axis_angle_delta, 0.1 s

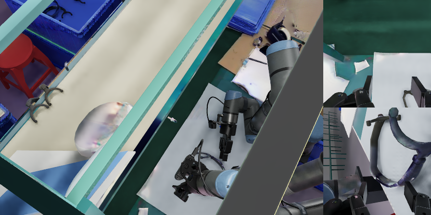R 277 35 70, -33 84 -43, 28 -34 -90, 54. L 372 313 431, 48 2 -88, 0 -100 -2, 55. Camera 294 561 1555, 23 -36 -90, -85 -53 0

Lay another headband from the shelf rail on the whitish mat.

right position: 0.2 -0.6 0.8; rotation: 0.77 -0.23 -0.59 0.1; gripper: 5.4
left gripper: 5.4
